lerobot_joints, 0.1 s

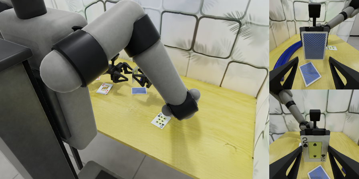R joints -13 37 -38 -78 38 -30 -69, 419 -27 132, 0 100 1, 100 0 0, 60. L joints -36 22 -81 -40 72 -56 -70, 421 17 103, 0 -100 -1, -100 0 1, 75. Camera -262 -383 644, 68 37 -63, 48 -88 0
{"right_j1.pos": -13.4, "right_j2.pos": 36.5, "right_j3.pos": -38.0, "right_j4.pos": -77.6, "right_j5.pos": 37.7, "right_j6.pos": -30.2, "right_j7.pos": -69.1, "right_grip.pos": 67, "left_j1.pos": -36.0, "left_j2.pos": 21.6, "left_j3.pos": -81.5, "left_j4.pos": -40.0, "left_j5.pos": 71.7, "left_j6.pos": -55.7, "left_j7.pos": -70.3, "left_grip.pos": 84}

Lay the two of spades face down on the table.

{"right_j1.pos": -13.4, "right_j2.pos": 36.5, "right_j3.pos": -38.0, "right_j4.pos": -77.6, "right_j5.pos": 37.7, "right_j6.pos": -30.2, "right_j7.pos": -69.1, "right_grip.pos": 59, "left_j1.pos": -36.6, "left_j2.pos": 21.1, "left_j3.pos": -83.1, "left_j4.pos": -41.1, "left_j5.pos": 71.2, "left_j6.pos": -55.5, "left_j7.pos": -67.6, "left_grip.pos": 85}
